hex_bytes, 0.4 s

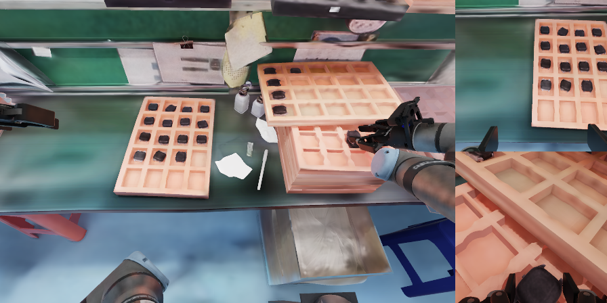R 440 574 448, -44 69 58, 71 -14 69, 52. L -379 347 284, -1 87 49, 100 0 3, 88. Camera 774, 1 84 55, 100 -2 0

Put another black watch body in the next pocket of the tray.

7E67F881E800800800DCA800800800800800800000
